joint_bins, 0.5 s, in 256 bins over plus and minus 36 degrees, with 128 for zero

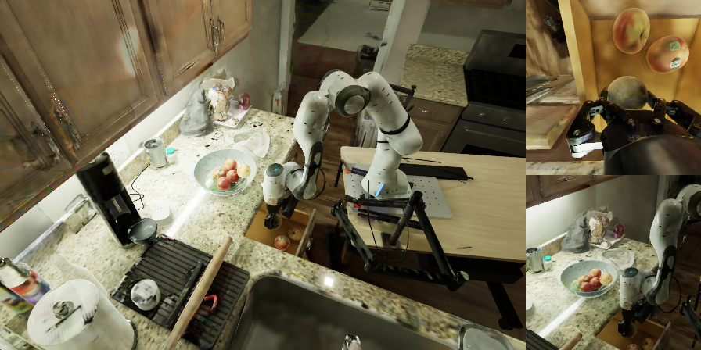R joints 11 40 7 -127 -21 166 55, 479 182 -111, -2 -1 -100, 32 95 -1, 82. Camera 439 1014 1027, 8 -71 -70, -99 -11 0

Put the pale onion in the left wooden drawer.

128 128 128 128 130 128 126 122
